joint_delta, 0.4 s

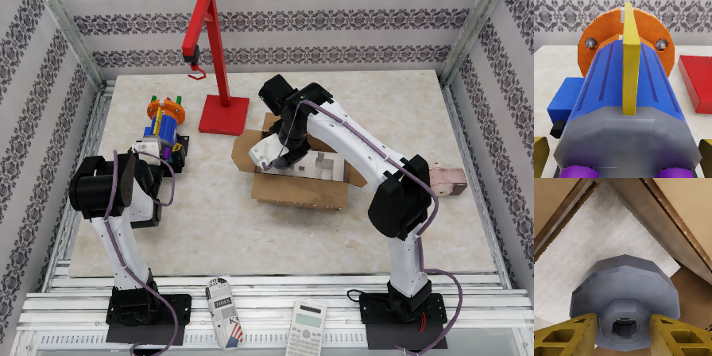R joints 39 117 114 -73 0 -88, 346 -25 173, 20 15 -97, 78 57 25, 32. L joints 8 118 28 79 6 0, 440 327 61, 98 -2 -19, -1 -100 0, 92. Camera -169 3 956, 49 2 -87, 0 -100 -2

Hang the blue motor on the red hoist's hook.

R500504505502500501468 L500500500500500500501
